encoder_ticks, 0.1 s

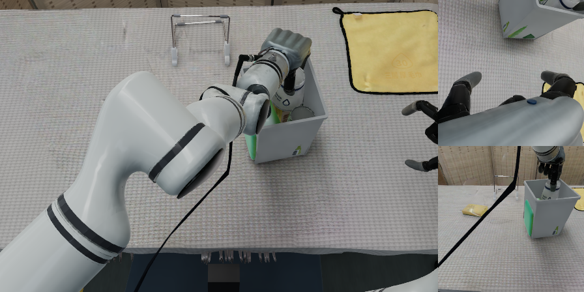R joints -39 -88 71 -98 -165 34 45, 309 -365 211, 40 45 -80, 90 -3 43, 80, tips 15 76 142, 10 147 155, -3 82 89, -22 83 86, -36 84 76. L joints -141 -103 32 -59 -28 19 6, 474 -183 186, -8 -29 -95, 88 -46 7, 50, tips -4 85 132, 11 128 148, 17 78 85, 32 81 77, 49 80 70. Camera -1 -1 849, 45 -2 -89, -7 -100 -2
1602,1050,2860,935,169,2435,2564,80,15,76,142,10,147,155,-3,82,89,-22,83,86,-36,84,76,441,876,2412,1373,1727,2268,2111,50,-4,85,132,11,128,148,17,78,85,32,81,77,49,80,70

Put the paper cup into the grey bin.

1602,1050,2860,935,169,2435,2564,85,15,76,142,10,147,155,-3,82,89,-22,83,86,-36,84,76,445,868,2411,1379,1728,2271,2111,49,-4,85,132,11,128,148,17,78,85,32,81,77,49,80,70
